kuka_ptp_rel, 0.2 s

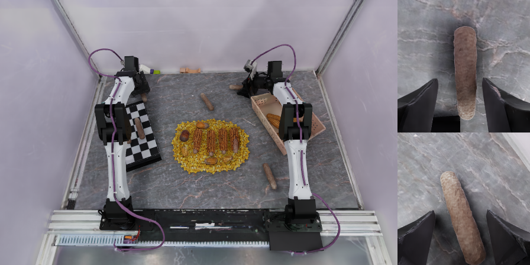R joints 1 161 136 -19 -53 -38, 633 -166 19, 41 82 -40, 89 -45 1, 64. L joints 1 149 130 -38 -7 -18, 603 331 25, 54 14 -83, 34 -94 7, 51. Camera -153 0 959, 49 4 -87, 1 -100 -4

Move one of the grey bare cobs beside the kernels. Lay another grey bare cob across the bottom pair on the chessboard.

R: PTP_REL {A1 0.07, A2 0.44, A3 -0.54, A4 0.89, A5 0.11, A6 0.04}
R: GRIP(65.1)
L: PTP_REL {A1 0.01, A2 0.74, A3 0.17, A4 0.10, A5 0.05, A6 0.05}
L: GRIP(51.5)
